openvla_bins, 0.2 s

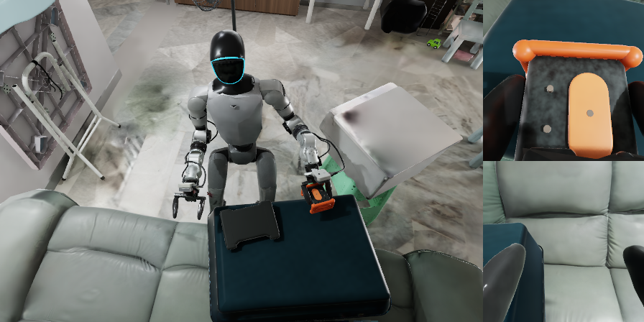R -194 195 976, -7 88 -47, -100 -3 9, 78. L 289 140 1010, 23 97 -3, -96 22 -15, 71. Camera 1760, 0 -55 -83

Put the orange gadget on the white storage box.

128 128 128 128 128 128 255 153 98 126 98 117 108 95
